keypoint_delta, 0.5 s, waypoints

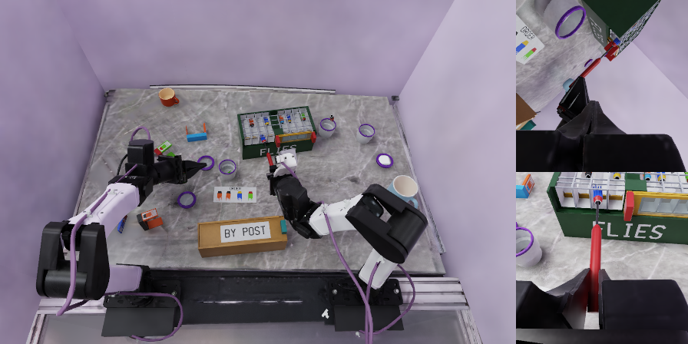R 70 858 509, -24 21 95, 97 -1 24, 12. L -149 805 494, 59 55 60, -7 -70 71, 0. Camera 965, 2 86 51, 100 -2 0

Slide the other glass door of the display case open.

R500501504512501504490501498 L500500500500500500500500500
